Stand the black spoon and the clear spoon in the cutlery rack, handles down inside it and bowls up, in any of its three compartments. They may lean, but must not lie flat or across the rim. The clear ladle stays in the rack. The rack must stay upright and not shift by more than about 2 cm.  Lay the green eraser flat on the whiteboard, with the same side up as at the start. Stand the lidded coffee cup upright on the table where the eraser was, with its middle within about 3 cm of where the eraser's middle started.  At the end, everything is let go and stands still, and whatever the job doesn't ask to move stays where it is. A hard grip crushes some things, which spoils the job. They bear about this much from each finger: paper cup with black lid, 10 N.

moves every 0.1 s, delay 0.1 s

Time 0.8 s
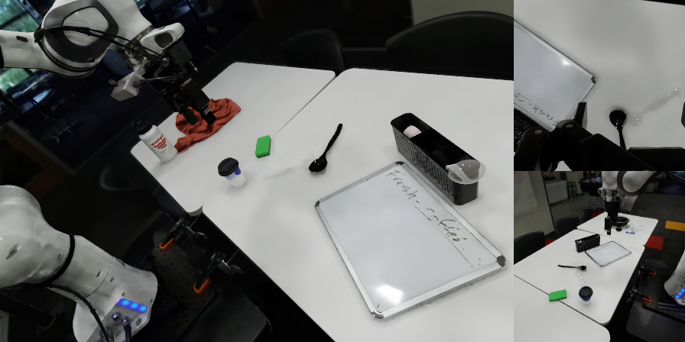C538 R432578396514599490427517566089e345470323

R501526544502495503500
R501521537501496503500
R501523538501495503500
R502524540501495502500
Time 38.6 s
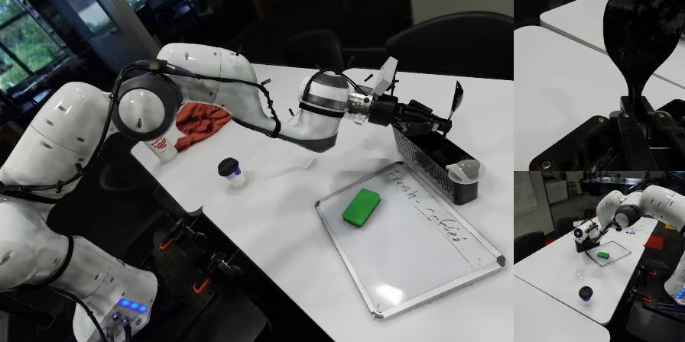C538 R560634392580542458461483409013e421544373

R499500498
R499500498
R499499498
R499499499
R498499499
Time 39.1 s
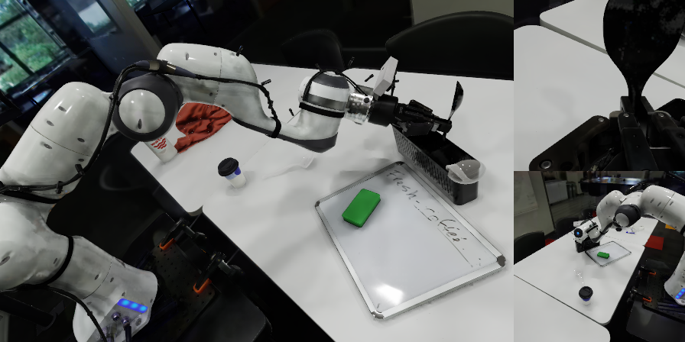C538 R560634392580543458461483409013e421544373

R498499500
R498499499499501500530
R499499499499501500530
R499499499499501500529
R499499499499501500519
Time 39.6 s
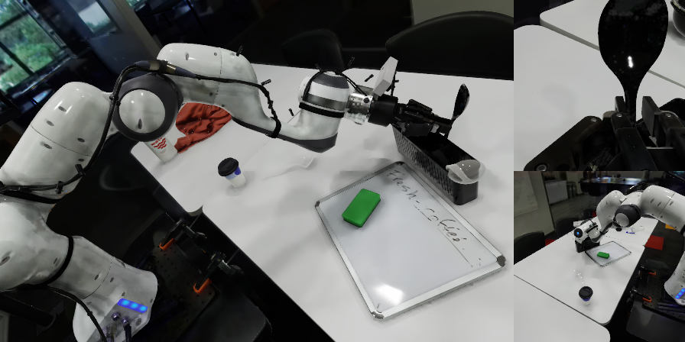C538 R560634392580543458461483409032e421544373

R499499499499500500510
hold
hold
hold
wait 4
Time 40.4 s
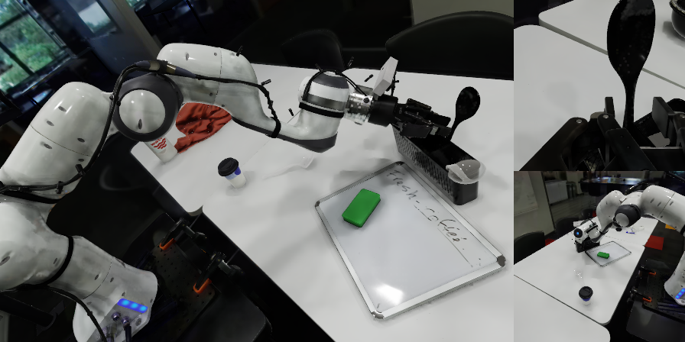C538 R560634392580542457461482410043e420543373

R490492505
R481486510
R468477516
R458470519501501499500
R453469518502502499500
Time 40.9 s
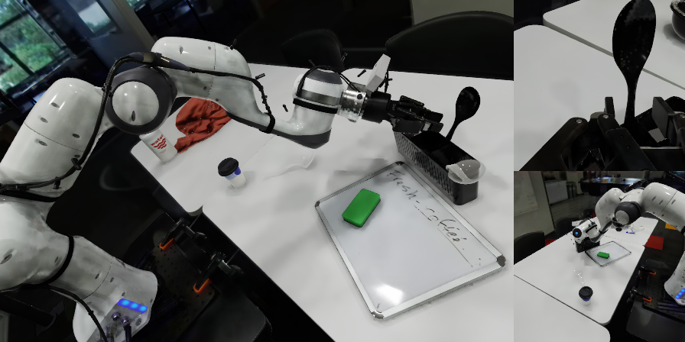C538 R555630397580542458462481409043e417537376

R451471514503502499500
R451473510503503499500
R464482502502502500500
R464484502502502499500
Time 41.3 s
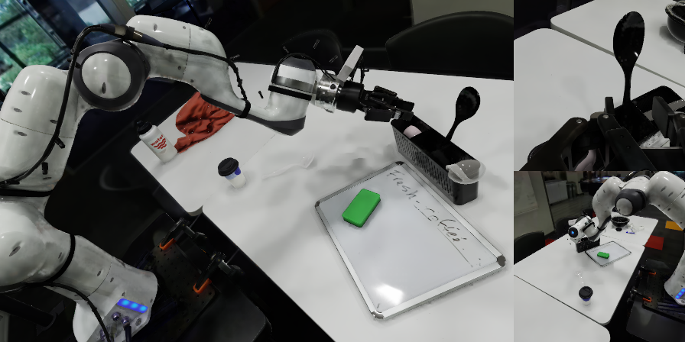C538 R542622404580542458462482409043e410525380

R463485503503502499500
R458484507503503498500
R465486506503502499500
R462486508503502499500
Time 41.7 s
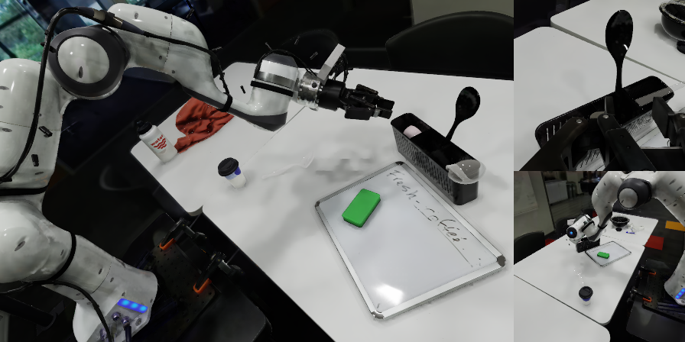C538 R532618407580542458461483409043e404517382

R460487508503502499500
R456488509503503498500
R464490507503503499500
R462491509504503499500
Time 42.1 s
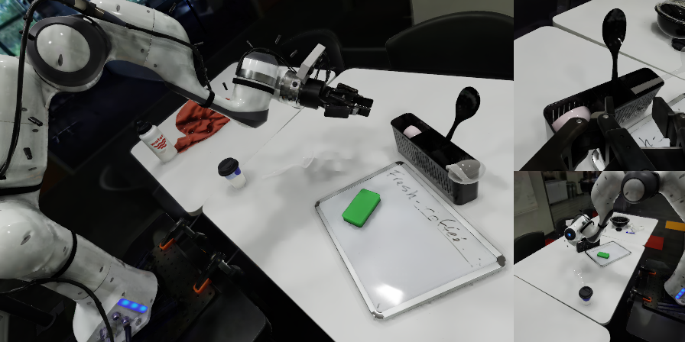C538 R521615412581541458461484409043e398511384

R460492509504503499500
R456493509504503499500
R463494507504503499500
R461495507504503499500
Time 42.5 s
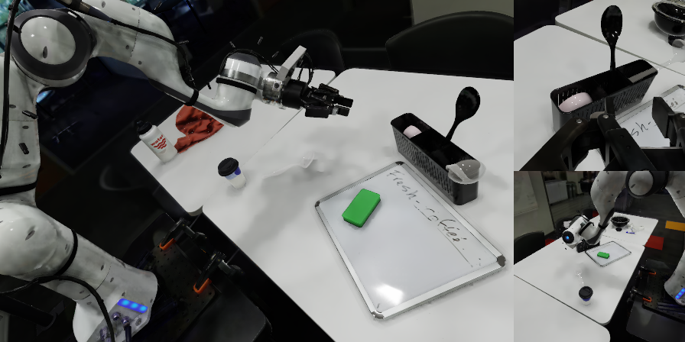C538 R512613416581541458461485409043e393507384

R460496507504504500500
R456496509505504500500
R463497507505504500500
R462497507504504500540
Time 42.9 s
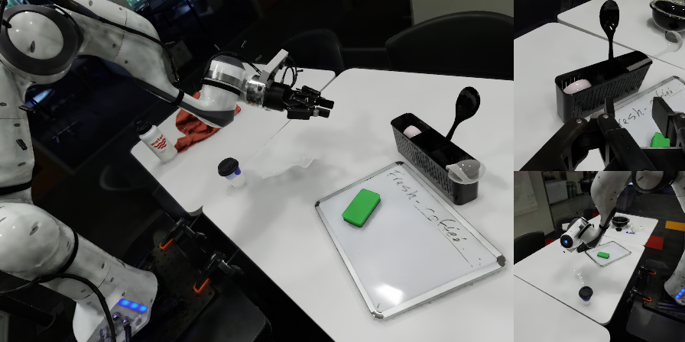C538 R499612421581541459461487409043e388503385

R460498507504505500540
R456498508504505500540
R464499507504505500534
R462499507505504499525
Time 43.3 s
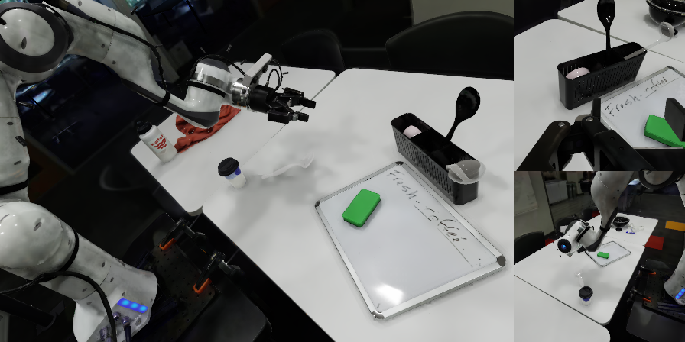C538 R487612425581541458460488409074e383500385

R461500507505504499515
R457501508505505499506
R464501506504505500500
R463501508504504500500
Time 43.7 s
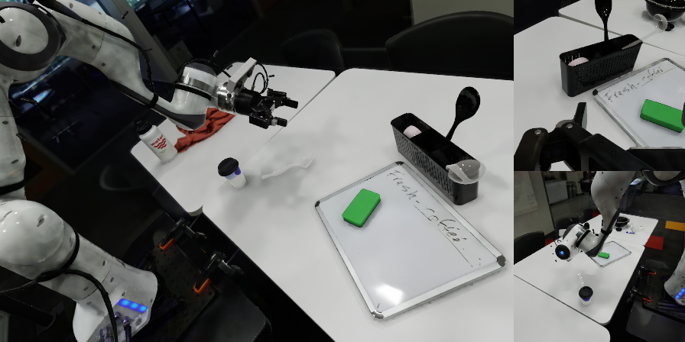C538 R475612428581541459459490409090e378498386

R462502508504504500500
R458503509504505500500
R465503507504505500500
R464504508504505500500
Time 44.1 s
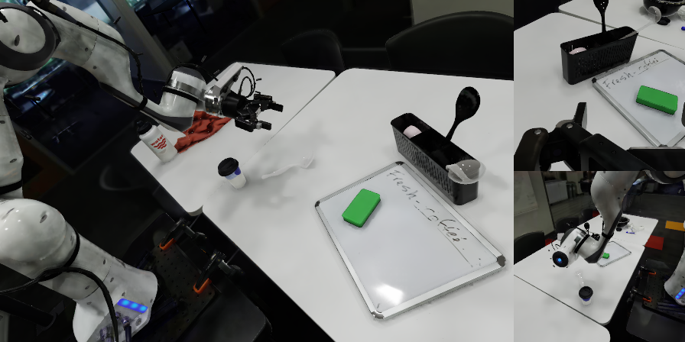C538 R464613432581541458458491410090e374497387

R463505508505504499500
R458506509505505499500
R465505507504504500500
R464505508504504500500
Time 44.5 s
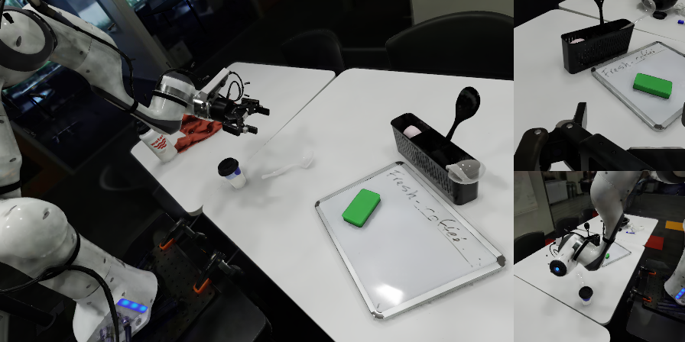C538 R454614435581541459458493410090e371497388

R463507509504505500500
R459508510504505500500
R466508508504505500500
R465510510504505499500
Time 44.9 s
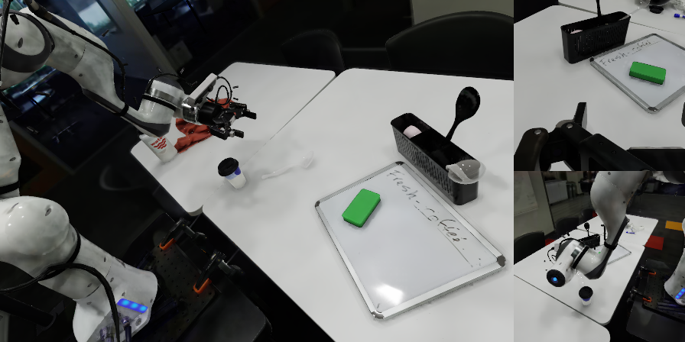C538 R441615439581542459458494410090e366497389

R464513510504505499500
R460516512504505499500
R468516511503505499500
R467517512503505499500
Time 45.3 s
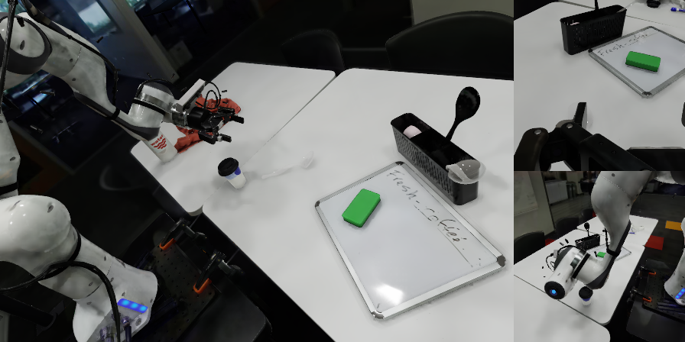C538 R429616441582542460457496410090e363498391

R466519514503506499500
R462522515503506500500
R469520514503505500500
R467522514503505500500
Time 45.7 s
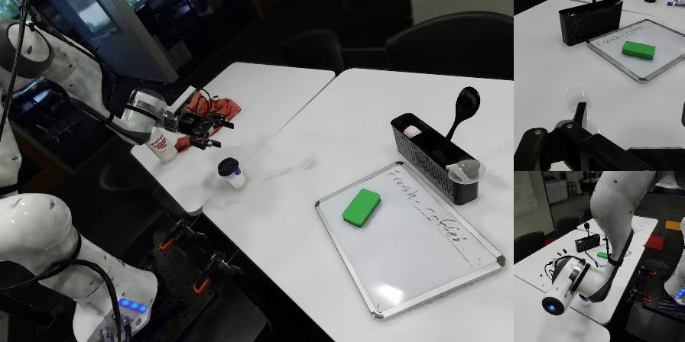C538 R419620444581542460457497410090e359501394

R466524514503505499500
R462527515503506499500
R469524513503506499500
R469528513502505500500
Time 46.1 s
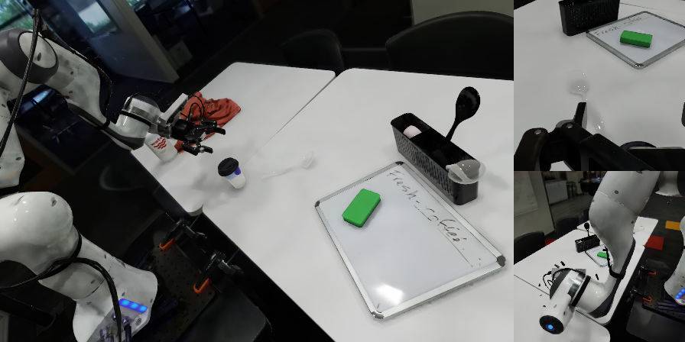C538 R408624447582542460457498410090e355505397

R469532512502505500500
R466535512502505500500
R473530510502506500500
R475535509502506500500
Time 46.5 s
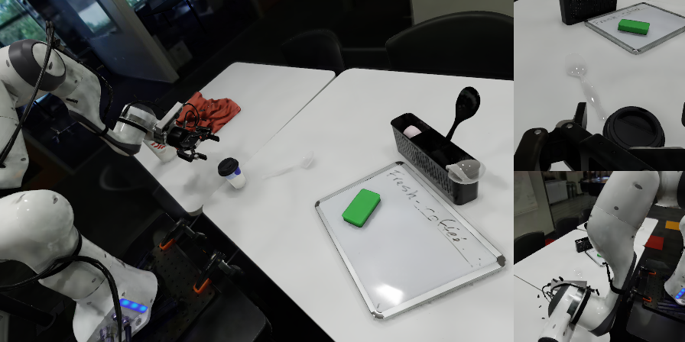C538 R399631450582542460457498410090e352510401

R476540508502506500500
R480539507502506500500
R484544504502505499500
R488545502502505499500
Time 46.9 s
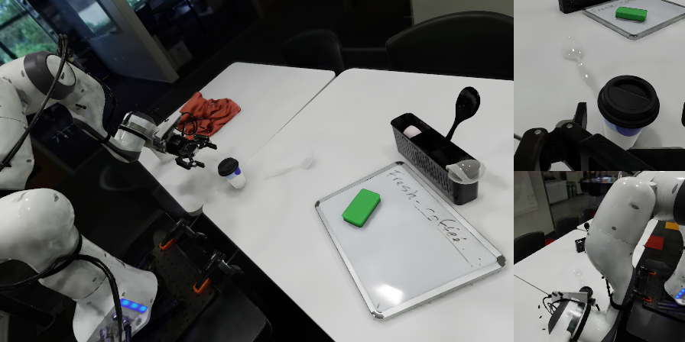C538 R393638451581542460457498410090e350516404

R492540501502505500500
R497537501502505500500
R501534501502505500500
R502531502503505501500
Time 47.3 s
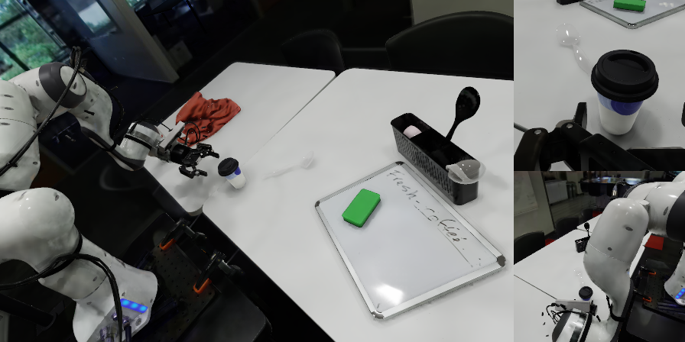C538 R391648449582541459456498410090e348524407

R503525503503505501500
R504523503503504501500
R506521503503504501500
R507521502503504501500
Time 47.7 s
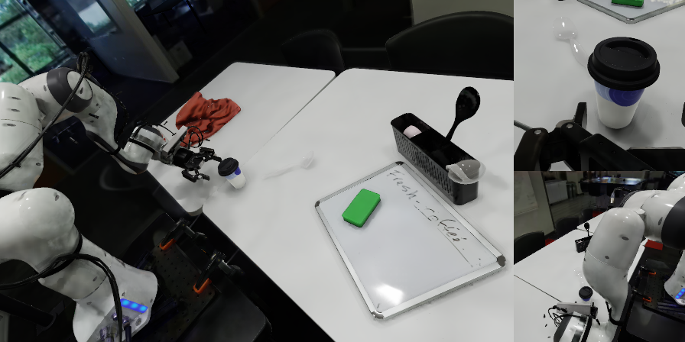C538 R391652449582540458456497410090e348527408

R508522502504504501500
R508523502504504501500
R508523502504504502500
R507521503504503502500
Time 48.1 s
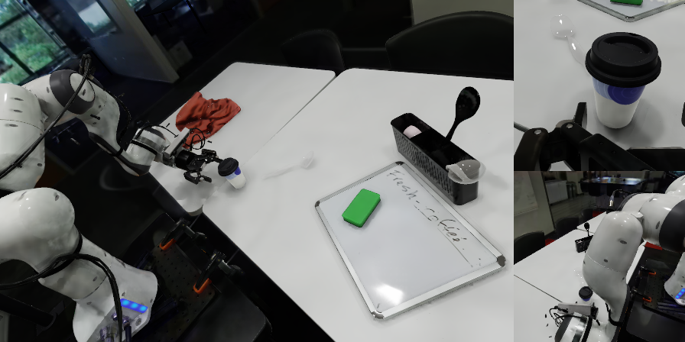C538 R392654448581540458455497411090e349529408

R506518504504503501500
R505515505504503501500
R505514506504503501500
R505513506504503501500
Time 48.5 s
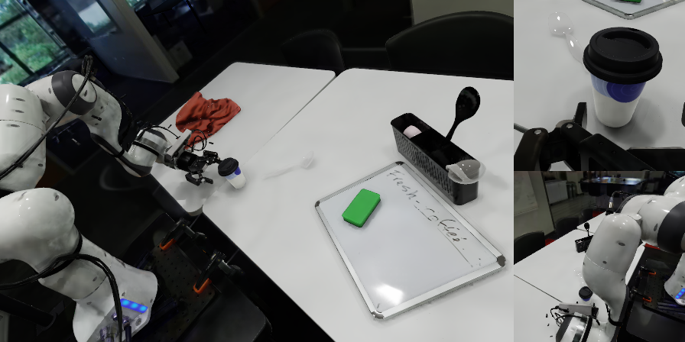C538 R392655447581540458455497411090e349530409

R505513506504503501500
R504512504503503501500
R503509502
R500506501
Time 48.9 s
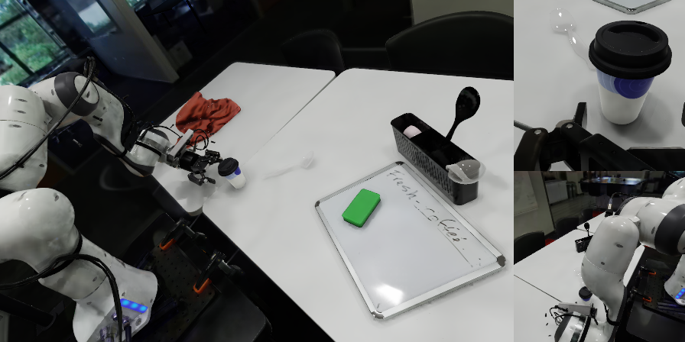C538 R394658449580542458453500412090e349531409

R498502500
R497500499
R498498499
R498498499
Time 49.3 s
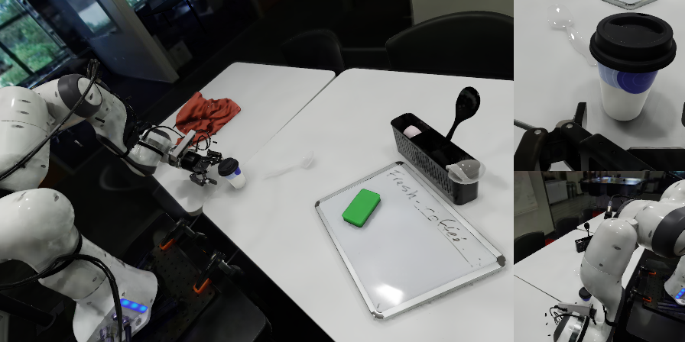C538 R394659449579542457452500412090e350533409

R499498499
R499497499
R499497499
R499497499
R499497499
R499497499
R500497499
R500497499
R501497499
R501498498
R501498498
R501498498
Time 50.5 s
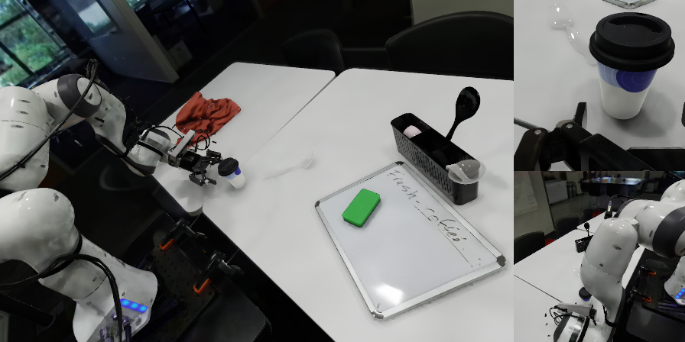C538 R394659449580543457452500412090e350532409

hold
R511502494
R521505489
R530507485
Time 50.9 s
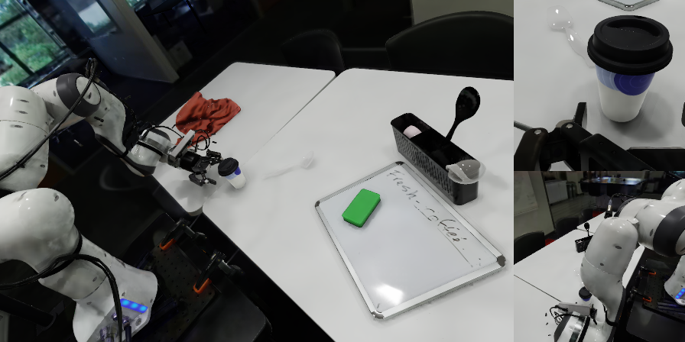C538 R395658447580541456452500412090e350532409

R534509484
R531508487
R527506491
R517504497502497501500
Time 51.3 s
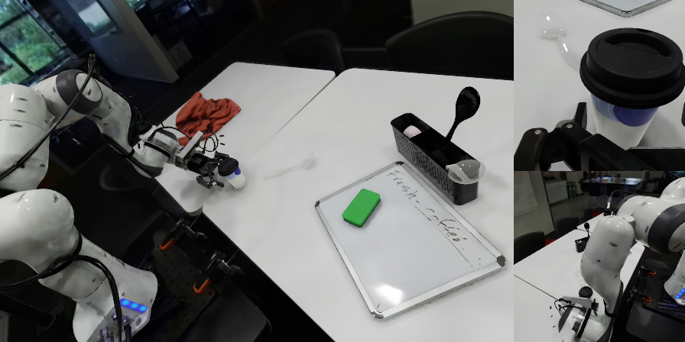C538 R404660442579541454450498413090e353531409

R509503501502497501500
R504503504502497501476
R502503505502497500476
R502504506502497500479
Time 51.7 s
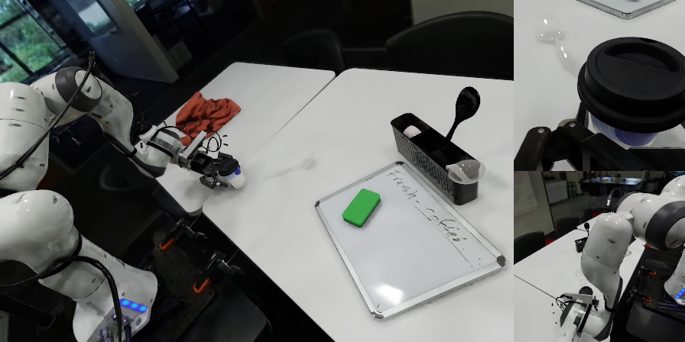C538 R406660440579541454450498413081e354530409

R502504506502497500489
R502504504
R501503502
R501502501
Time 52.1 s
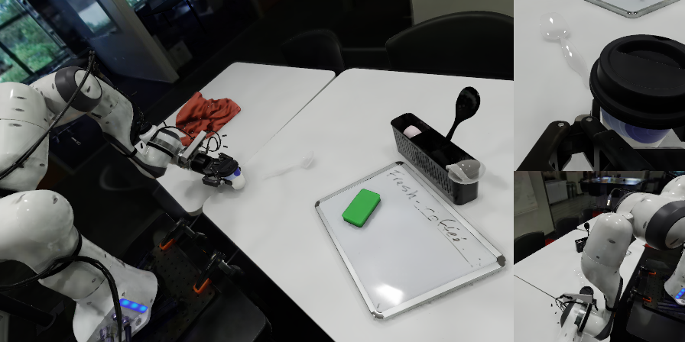C538 R406660442580541457453499412065e354530409

hold
hold
hold
hold
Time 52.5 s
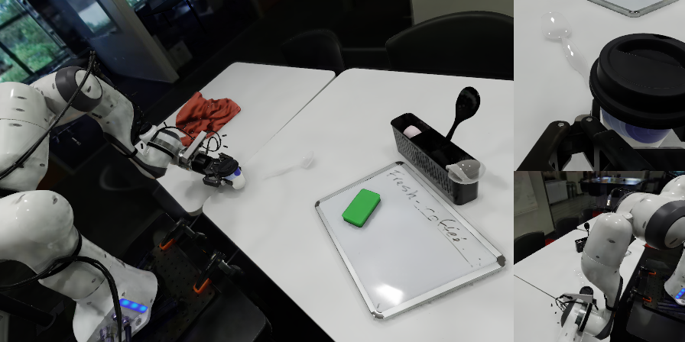C538 R407660442580542457453500412065e355530409

R499495500
R499490501
R499484500
R500480499
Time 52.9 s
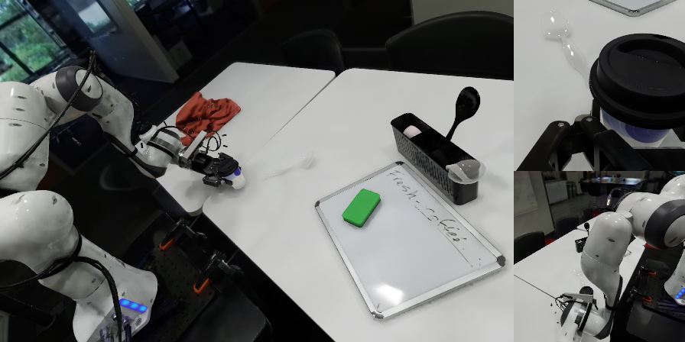C538 R406660442580542457453500412065e355529408

R500475498
R500471497
R500465496
R500460496
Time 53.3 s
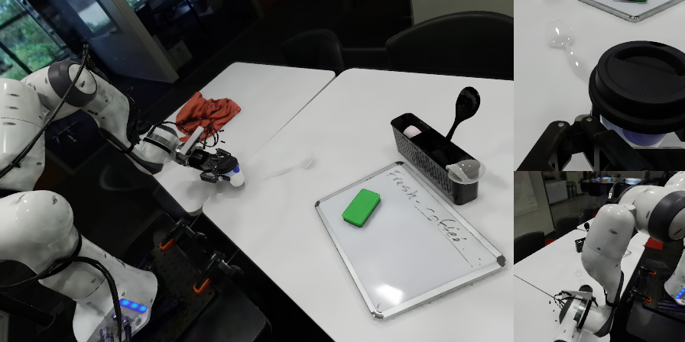C538 R406654443580543458453502412065e355524407

R499467495
R499476494497500500500
R499486494497500500500
R499492493496501500500
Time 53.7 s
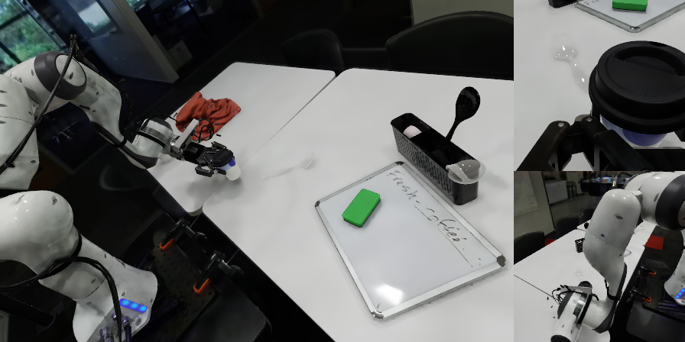C538 R406647443580544459453503412065e355518405

R500495494496501500500
R500495495496501500500
R499495497
R499497498
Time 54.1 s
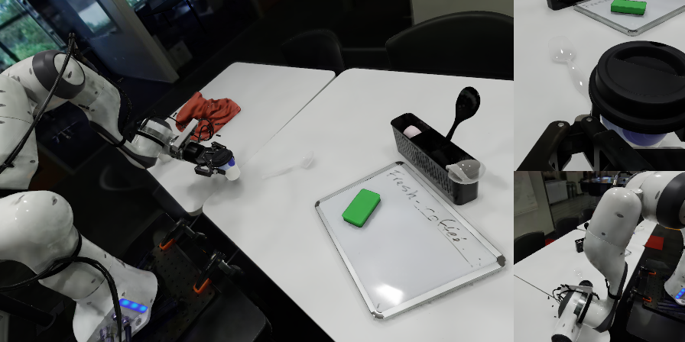C538 R407646442580543458453501412065e355518404

R498498499
R498499499
hold
hold
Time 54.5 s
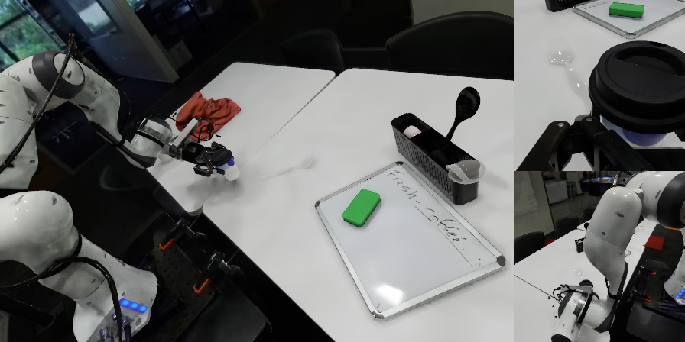C538 R406646442580542457453499412065e355518404

hold
hold
hold
R508487513500497500500
R516473524500495500500
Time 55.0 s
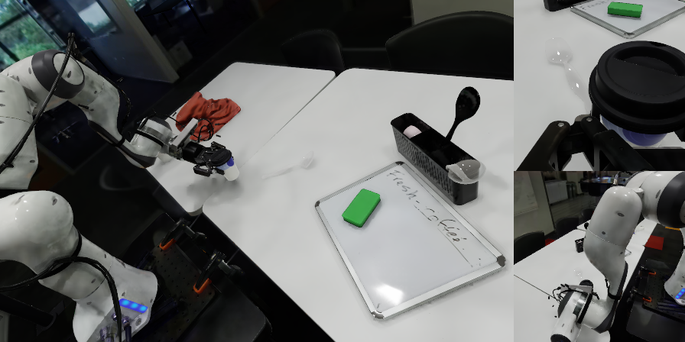C538 R406645442579542456452499412065e356517404

R524471534501494500500
R531473541501493499500
R533481539501493499500
R534491539500492498500
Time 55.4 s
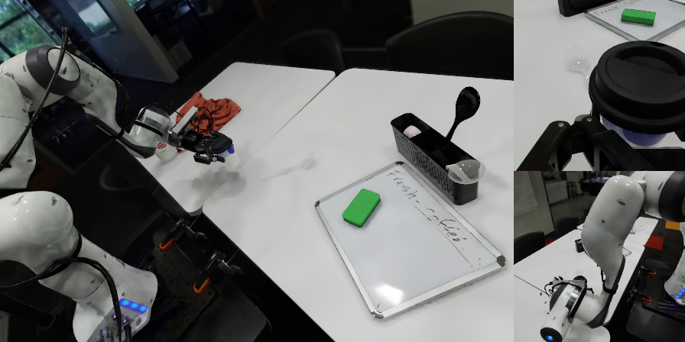C538 R411638450580544459455499411065e357515403

R533499541500492498500
R531504541500492498500
R531512544500492499500
R532517547500491499500
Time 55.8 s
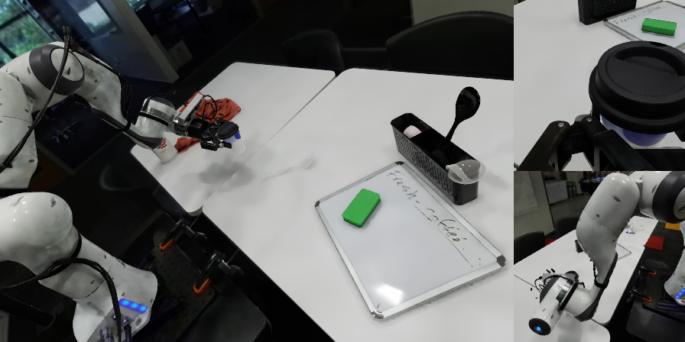C538 R420633461582543463459499409065e359517404

R531520545501492499500
R531525545501491499500
R531530546501491499500
R525528539501492498500
